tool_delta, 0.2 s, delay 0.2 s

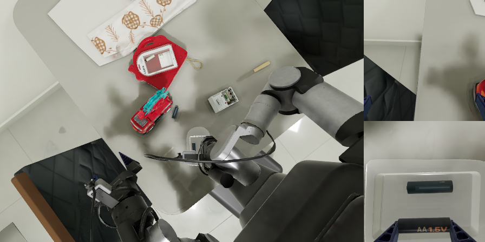R 85 797 -84, -24 97 -3, -6 1 100, 50. L -231 636 -114, -58 54 61, 73 2 68, 103. Camera 842, 0 100 4, 100 0 0

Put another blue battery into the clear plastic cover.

R506504526498496500491
